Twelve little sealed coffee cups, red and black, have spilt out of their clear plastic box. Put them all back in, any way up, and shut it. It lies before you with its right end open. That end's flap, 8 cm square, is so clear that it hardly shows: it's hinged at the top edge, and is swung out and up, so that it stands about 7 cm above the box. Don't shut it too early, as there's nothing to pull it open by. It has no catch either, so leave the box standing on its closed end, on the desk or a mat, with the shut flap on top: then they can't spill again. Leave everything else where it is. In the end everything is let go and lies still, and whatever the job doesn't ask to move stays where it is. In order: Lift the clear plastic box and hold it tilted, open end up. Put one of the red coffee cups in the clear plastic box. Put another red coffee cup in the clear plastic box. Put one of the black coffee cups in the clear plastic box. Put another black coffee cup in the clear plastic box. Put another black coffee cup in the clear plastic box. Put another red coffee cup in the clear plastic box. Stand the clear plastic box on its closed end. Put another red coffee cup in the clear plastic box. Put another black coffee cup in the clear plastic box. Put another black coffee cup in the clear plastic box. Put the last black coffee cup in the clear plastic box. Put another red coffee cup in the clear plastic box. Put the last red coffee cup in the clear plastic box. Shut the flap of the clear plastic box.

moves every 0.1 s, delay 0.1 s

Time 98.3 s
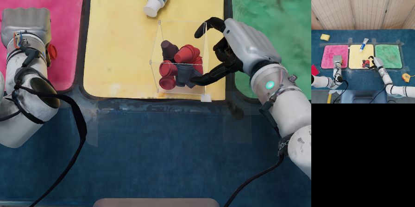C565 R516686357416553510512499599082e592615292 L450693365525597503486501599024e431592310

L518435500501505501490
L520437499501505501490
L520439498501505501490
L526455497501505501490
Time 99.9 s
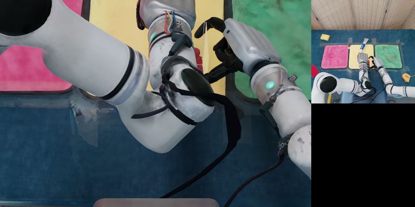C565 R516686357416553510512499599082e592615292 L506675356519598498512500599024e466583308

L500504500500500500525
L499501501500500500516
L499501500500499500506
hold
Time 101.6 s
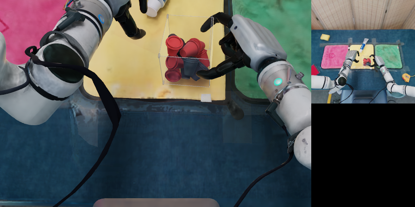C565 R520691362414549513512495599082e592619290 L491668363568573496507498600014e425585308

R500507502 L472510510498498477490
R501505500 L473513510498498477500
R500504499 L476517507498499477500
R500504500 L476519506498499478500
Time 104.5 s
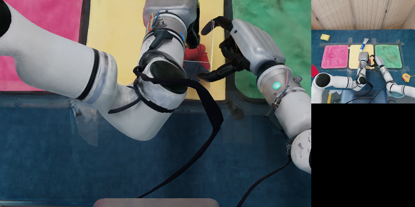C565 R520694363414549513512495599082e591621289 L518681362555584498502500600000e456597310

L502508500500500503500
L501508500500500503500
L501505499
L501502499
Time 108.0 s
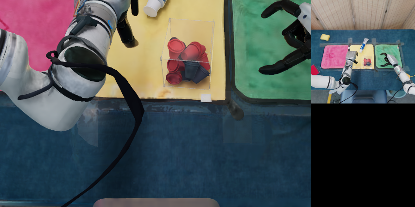C565 R545679360414549512511495599096e608603281 L491672362551586499502500600054e434587311

hold
hold
hold
hold
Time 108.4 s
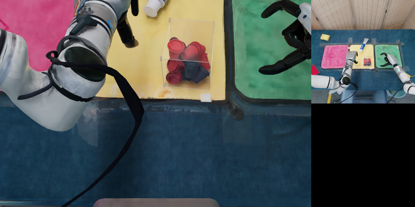C565 R545679360414549512511495599096e608603281 L491672362551586499502500600054e434587311

hold
hold
hold
hold
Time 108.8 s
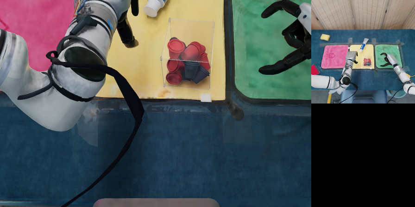C565 R545679360414549512511495599096e608603281 L491672362551586499502500600054e434587311

done
